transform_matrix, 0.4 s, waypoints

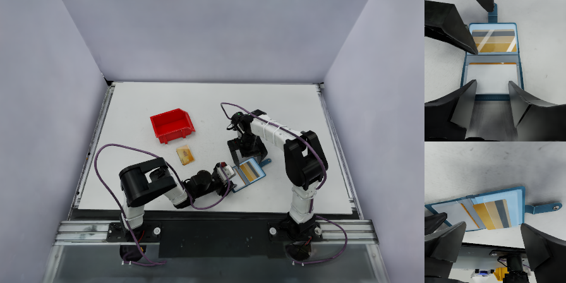R 270 -144 46, -3 -3 -100, 26 -97 2, 88. L 203 -72 23, 46 -84 -30, -88 -48 0, 50. Camera -164 9 946, 51 0 -86, 0 -100 0
right matrix: 0.965 0.260 -0.035 0.270 0.259 -0.965 -0.032 -0.144 -0.042 0.022 -0.999 0.046; gripper: 0.088
left matrix: 0.147 -0.878 0.456 0.203 -0.267 -0.479 -0.836 -0.072 0.952 0.001 -0.305 0.023; gripper: 0.050

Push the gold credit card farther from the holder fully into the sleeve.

right matrix: 0.879 0.477 -0.002 0.274 0.477 -0.878 -0.038 -0.147 -0.020 0.032 -0.999 0.033
left matrix: 0.166 -0.878 0.450 0.201 -0.305 -0.479 -0.823 -0.068 0.938 0.000 -0.347 0.011
